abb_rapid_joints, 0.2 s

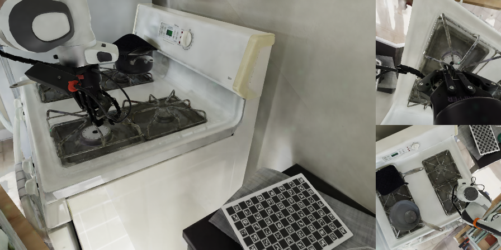R joints 8 -19 7 -166 3 152 4, 352 85 57, 7 1 -100, -13 99 0, 16. Camera 70 -466 410, 66 53 -53, 65 -76 4
MoveAbsJ [7.5,-19.3,7.2,-166.2,3.2,151.8,3.8], vmax, fine, tool0;
g_MoveTo 15.9;

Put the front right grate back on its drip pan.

MoveAbsJ [7.4,-20.2,7.5,-167.6,3.2,153.9,4.0], vmax, fine, tool0;
g_MoveTo 0.3;
